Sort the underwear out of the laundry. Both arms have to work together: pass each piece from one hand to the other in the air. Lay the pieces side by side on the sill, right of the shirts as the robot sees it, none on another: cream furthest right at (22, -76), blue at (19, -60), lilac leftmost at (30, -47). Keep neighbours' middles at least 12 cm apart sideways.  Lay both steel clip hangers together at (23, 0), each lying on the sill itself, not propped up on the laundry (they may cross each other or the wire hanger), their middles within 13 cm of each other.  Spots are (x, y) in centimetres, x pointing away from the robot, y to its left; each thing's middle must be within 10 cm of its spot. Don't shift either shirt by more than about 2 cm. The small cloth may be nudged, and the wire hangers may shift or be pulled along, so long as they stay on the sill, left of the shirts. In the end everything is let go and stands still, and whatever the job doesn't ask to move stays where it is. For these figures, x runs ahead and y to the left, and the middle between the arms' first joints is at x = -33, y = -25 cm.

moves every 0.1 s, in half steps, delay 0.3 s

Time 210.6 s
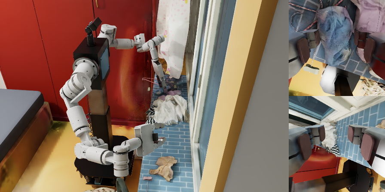C535 R528765536549546574507582444070e418757493 L545814735525597499527492404101e495746805

L500506502
L500500500
L500500500
L500500500
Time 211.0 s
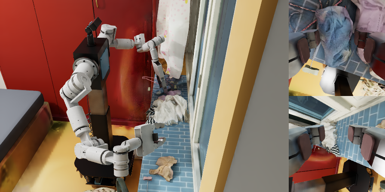C535 R528765536549546574507582444069e418757493 L545815735525597499526492404101e495746805

L500496500
L500496500
hold
L500500500500498500475
